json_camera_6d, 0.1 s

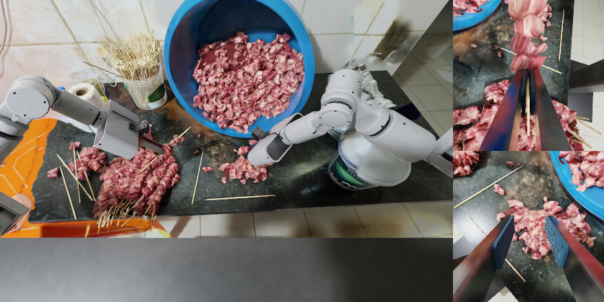R 77 1 686, -40 21 89, 64 -63 44, 35. L -201 -4 665, 62 40 67, 25 72 -65, 3. Base. Head 0 56. Camera 710, 0 -56 -83
{"right": {"position": [0.077, 0.001, 0.686], "rotation": [-0.653, -0.748, -0.117, 0.642, -0.629, 0.438], "gripper": 0.035}, "left": {"position": [-0.201, -0.004, 0.665], "rotation": [0.740, -0.575, -0.348, 0.250, 0.716, -0.652], "gripper": 0.003}, "base": [0.000, 0.000, 0.000], "head": [0.000, 0.977]}

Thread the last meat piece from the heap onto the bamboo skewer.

{"right": {"position": [0.081, 0.000, 0.688], "rotation": [-0.656, -0.748, -0.104, 0.648, -0.628, 0.430], "gripper": 0.036}, "left": {"position": [-0.193, -0.001, 0.670], "rotation": [0.720, -0.669, -0.185, 0.426, 0.636, -0.643], "gripper": 0.000}, "base": [0.000, 0.000, 0.000], "head": [0.000, 0.976]}
